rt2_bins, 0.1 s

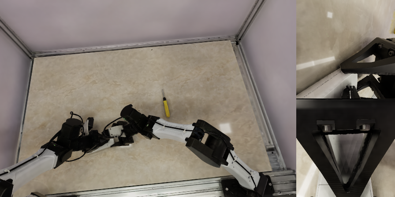R 245 150 16, -21 84 -51, 97 24 0, 54. L 244 171 30, 19 -70 -69, 18 -67 72, 0. Camera 53 -12 896, 39 -2 -92, -9 -100 -2

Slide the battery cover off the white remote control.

0 128 129 128 128 128 128 142 127 127 127 129 129 127 255
